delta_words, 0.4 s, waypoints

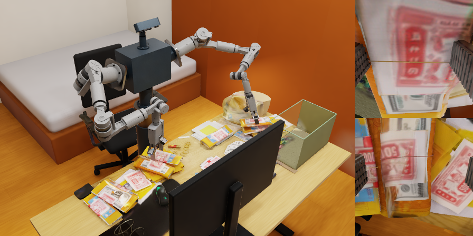R -105 1156 1350, 0 100 0, -42 0 -91, 79. L 491 1215 1740, 32 94 -8, -5 10 99, 67. Camera 1299, 0 56 83, 100 0 0

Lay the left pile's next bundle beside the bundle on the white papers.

R down 1 away 2 tipaway 0 open 1 L left 58 up 46 near 4 tipaway 1 ccw 12 tipleft 2 close 6
